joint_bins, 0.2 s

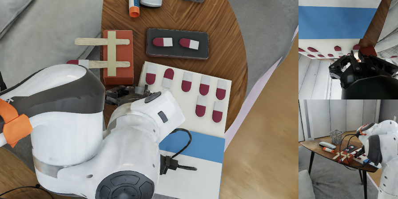R joints 116 -12 -164 -119 50 145 -81, 492 -454 16, 63 2 -78, 8 99 9, 25. Camera 299 -480 629, 27 0 -96, 10 -99 3

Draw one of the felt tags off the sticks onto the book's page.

128 128 128 128 128 127 128 0
